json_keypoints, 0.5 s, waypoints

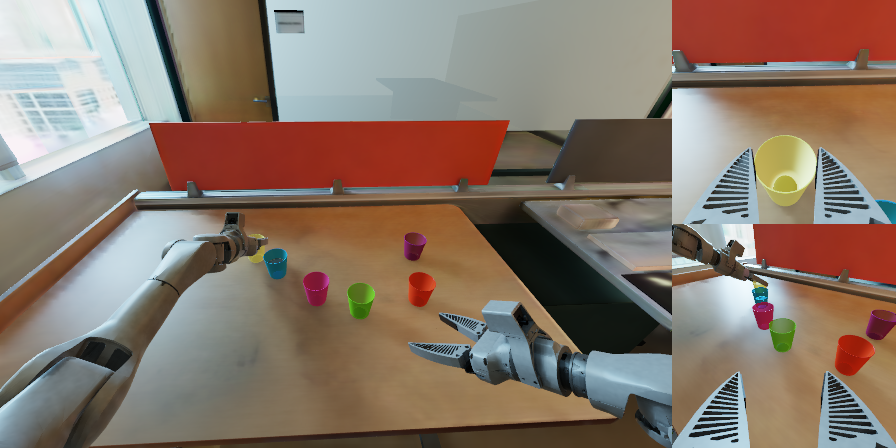R 408 -182 137, 64 54 -55, 65 -76 0, 103. L 805 311 83, 84 0 -55, 1 -100 0, 82. Base. Camera 49 25 661, 83 0 -56, 0 -100 0
{"right": {"points": [331.6, -247.5, 202.9, 368.2, -135.7, 137.0, 447.7, -229.3, 136.9]}, "left": {"points": [704.9, 310.2, 148.7, 805.7, 259.6, 83.2, 805.1, 361.8, 83.1]}, "base": [0.0, 0.0, 0.000]}

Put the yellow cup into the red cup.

{"right": {"points": [331.5, -247.3, 202.7, 368.2, -135.8, 136.7, 447.4, -229.2, 136.4]}, "left": {"points": [698.1, 294.0, 215.8, 798.4, 248.2, 149.9, 798.3, 339.7, 149.7]}, "base": [-0.2, 0.0, 0.000]}
